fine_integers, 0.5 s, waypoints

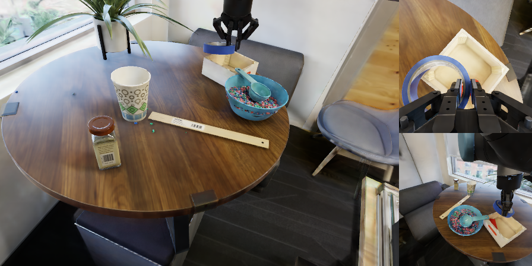R 685 -167 120, 2 -29 -96, -88 -46 11, 14. Camera 426 516 395, 32 -67 -67, -85 -52 11
68464,-16717,12016,24857,-14846,2457,1433

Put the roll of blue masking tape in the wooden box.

65430,-20807,13338,24670,-15846,728,0
